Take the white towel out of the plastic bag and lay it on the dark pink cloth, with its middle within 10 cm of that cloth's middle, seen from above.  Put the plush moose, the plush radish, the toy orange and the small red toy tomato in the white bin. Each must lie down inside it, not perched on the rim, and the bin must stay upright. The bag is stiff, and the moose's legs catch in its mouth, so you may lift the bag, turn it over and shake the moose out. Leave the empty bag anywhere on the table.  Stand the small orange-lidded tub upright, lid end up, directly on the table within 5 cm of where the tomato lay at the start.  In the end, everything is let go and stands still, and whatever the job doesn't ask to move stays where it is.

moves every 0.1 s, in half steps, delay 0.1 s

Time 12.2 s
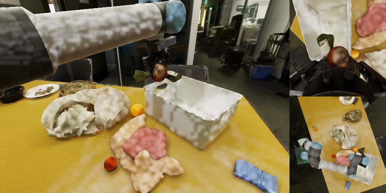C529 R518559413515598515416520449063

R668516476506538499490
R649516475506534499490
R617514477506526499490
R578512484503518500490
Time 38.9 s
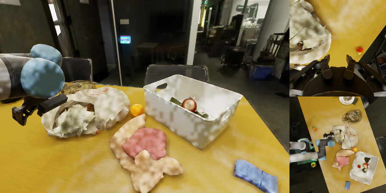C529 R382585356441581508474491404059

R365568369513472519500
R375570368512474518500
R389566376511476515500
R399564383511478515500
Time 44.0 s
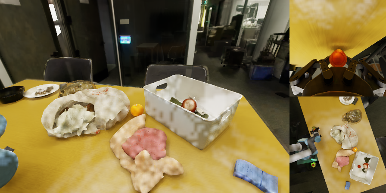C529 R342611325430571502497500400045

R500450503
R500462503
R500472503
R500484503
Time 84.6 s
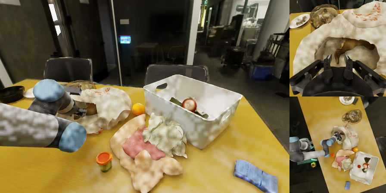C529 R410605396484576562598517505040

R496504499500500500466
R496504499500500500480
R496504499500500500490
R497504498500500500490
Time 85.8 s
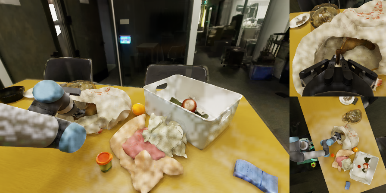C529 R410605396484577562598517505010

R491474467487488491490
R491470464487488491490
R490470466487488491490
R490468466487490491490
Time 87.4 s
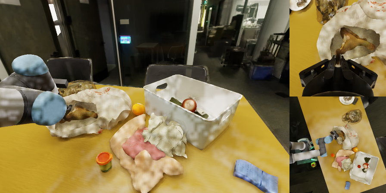C529 R402595378482591537598516508010

R490464473490508508490
R492462470490508510490
R494460467492508511490
R496460468494510513490
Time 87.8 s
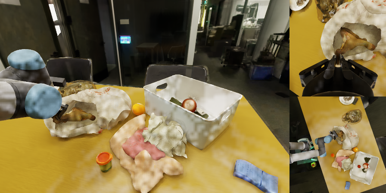C529 R400592374480592533598520505010

R506460470498508513490
R514460473502508514490
R523460474507506515490
R527462475510504514490
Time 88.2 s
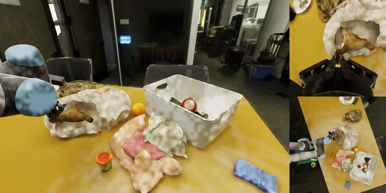C529 R401588371476591532597525501010

R530464475511504515490
R530464475511504515490
R530466475511504515490
R530466475511504515490
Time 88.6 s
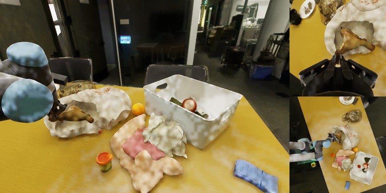C529 R404584368470588536595532501010

R530466475511504515490
R530466475511504515490
R530466475511504515490
R531466473511504515490
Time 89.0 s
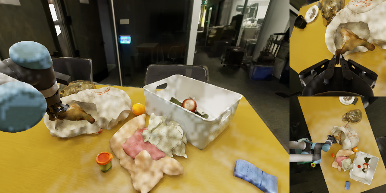C529 R408580364465585540593538501010

R531466473511504515490
R530466475511504512490
R523474482509504509490
R516480487505502506490
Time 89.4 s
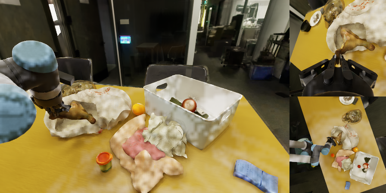C529 R411577361461581544590543501010

R510488492
R505492496
R504494498
R503494500
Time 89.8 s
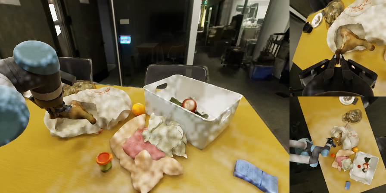C529 R412576360459580545589545501010

R502494501
R502494501
R502496501
hold
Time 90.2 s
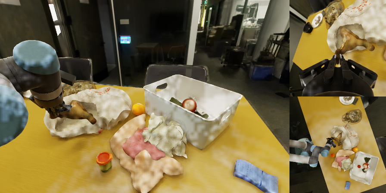C529 R412576360460579545589545501010

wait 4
R503498502
R514490508497504500490
R532478517494510501490
R554462531489516502490
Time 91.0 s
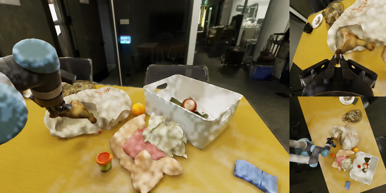C529 R413575361460579546589545500009

R578446542484524501490
R601432554479530502490
R624420563474536502490
R645410572472542502490
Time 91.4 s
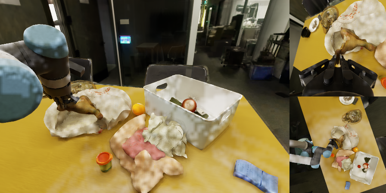C529 R423568366464582544589545488009

R663404578470548501490
R679400582467552501490
R694400585467556501490
R704402585466560500490
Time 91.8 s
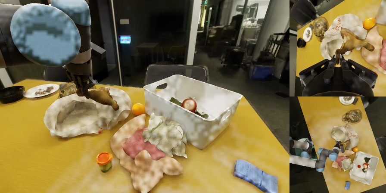C529 R443555376472587540584542465010

R713406583466564500490
R718412580467568499490
R720420574467570499490
R719430568468570497490
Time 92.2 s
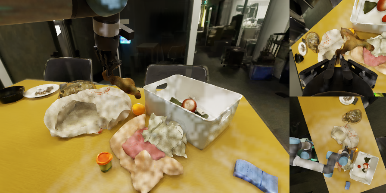C529 R468544386482593533571535439010

R714440560471570497490
R706452552472570495490
R697462543475568494490
R684472534477566494490
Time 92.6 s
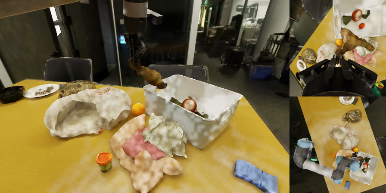C529 R494536394492596525550526417010

R671480525479562492490
R655488519480556493490
R638494512483552493490
R619500508486546492490
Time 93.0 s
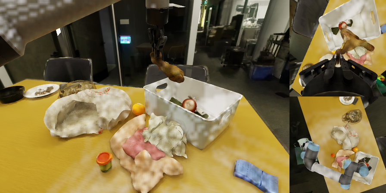C529 R512533396500598519531518407010

R598504503489540495490
R578506501491532496490
R556508500494522498490
R534508500496514499490
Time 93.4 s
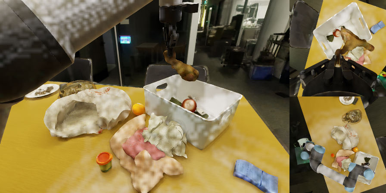C529 R525533397506599513513512402010

R520506499498508499490
R511506498
R507506500
R506506499
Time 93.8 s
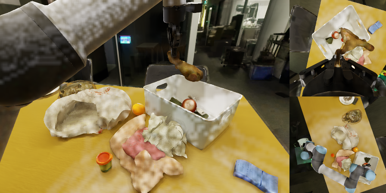C529 R527533397507599512510512401010

R503504500
R503504500
R500504500
hold
hold
